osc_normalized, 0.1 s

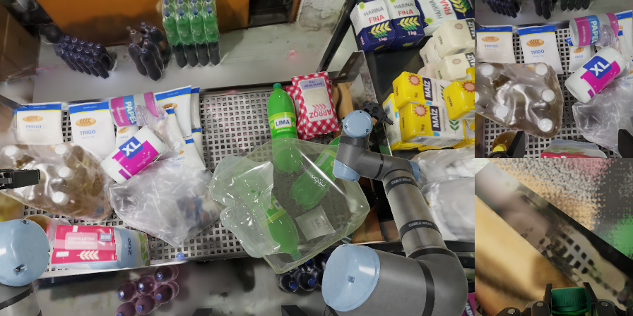R 758 -401 48, 24 -36 -90, -74 -66 7, 32. L 524 481 494, 34 0 -94, 1 -100 0, 87. Camera 365 46 1082, 29 -1 -96, -3 -100 0

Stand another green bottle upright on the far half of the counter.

[0.003, -0.005, 0.033, -0.025, -0.023, 0.000, 1.00, 0.000, 0.000, 0.000, 0.000, 0.000, 0.000, -0.99]
